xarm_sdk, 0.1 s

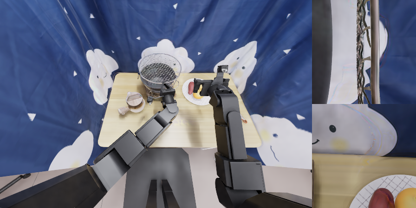R 554 -227 260, 93 2 -36, 2 -100 0, 99. L 573 -26 213, 99 15 1, -1 0 100, 7. Base. Camera 219 23 638, 48 -1 -88, -2 -100 0
right.set_servo_cartesian([554.0, -226.8, 260.3, 179.4, -69.1, 1.8])
right.set_gripper_position(843)
left.set_servo_cartesian([572.7, -25.9, 212.7, 89.7, 0.0, 98.6])
left.set_gripper_position(57)
base.move(0.0, 0.0, 0.0)

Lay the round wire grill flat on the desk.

right.set_servo_cartesian([554.0, -226.8, 260.2, 179.7, -69.1, 1.6])
left.set_servo_cartesian([551.6, -17.7, 216.3, 89.3, 0.0, 96.1])
left.set_gripper_position(16)
